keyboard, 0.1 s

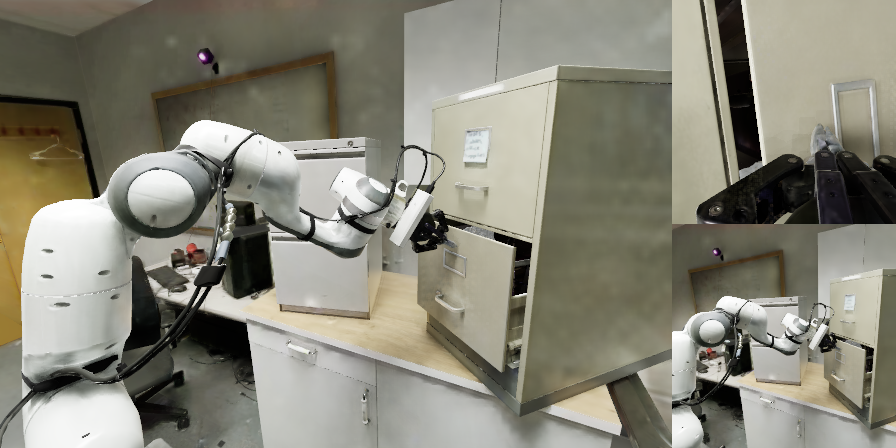R 288 249 749, 85 53 6, -53 85 -4, 0. Camera 639, -1 24 97, 100 5 0

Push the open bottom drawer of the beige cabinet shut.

> d5 w1
